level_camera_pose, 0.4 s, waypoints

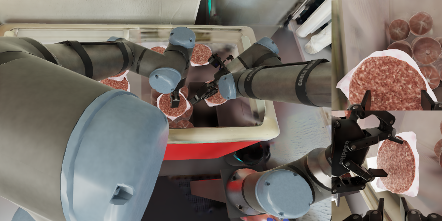R 165 688 307, -69 61 -39, 53 79 30, 26. L 81 736 331, 1 98 -18, -4 18 98, 71. Camera 722, 7 93 36, 100 -7 0
R541672327431561461553579530026 L520684333501598482496518598071

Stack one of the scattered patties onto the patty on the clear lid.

L521684328501598482496518598070
